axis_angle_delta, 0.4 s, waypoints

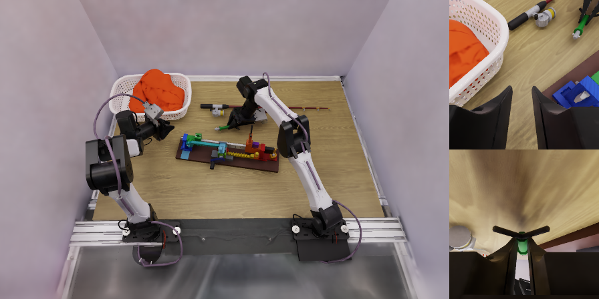R 452 6 25, -6 32 -95, -97 -23 -2, 11. L 414 264 94, 68 -69 -24, -71 -70 -1, 26. Camera -183 49 938, 49 -1 -87, -1 -100 1

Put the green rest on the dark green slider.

right position: -1.1 3.0 10.2; rotation: -0.28 -0.81 0.51 27.7; gripper: 0.0
left gripper: 2.7
